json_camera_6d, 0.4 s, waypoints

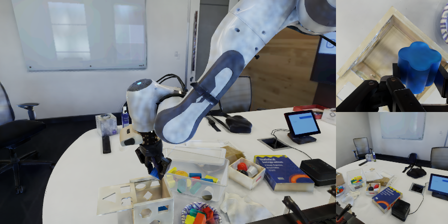R -43 216 707, 9 84 53, 82 24 -52, 43. Camera 667, 2 -94 -35
{"arm": {"position": [-0.043, 0.216, 0.707], "rotation": [0.567, -0.484, 0.667, 0.819, 0.240, -0.522], "gripper": 0.043}}

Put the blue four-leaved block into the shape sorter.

{"arm": {"position": [-0.065, 0.224, 0.713], "rotation": [0.497, -0.504, 0.707, 0.863, 0.200, -0.465], "gripper": 0.003}}
